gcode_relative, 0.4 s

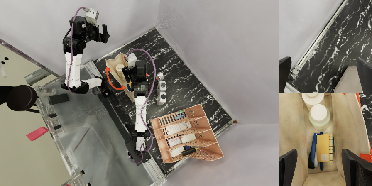R 231 150 317, 7 79 -61, 100 -10 -1, 63. L 202 449 403, 75 50 -43, 56 -83 0, 91. Camera 91 -147 1044, 14 21 -97, 83 -55 0

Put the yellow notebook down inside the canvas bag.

T1 G91 G1 X-0.1 Y0.7 Z-1.4 A-0.3 B0.1 C-0.1 S63.6
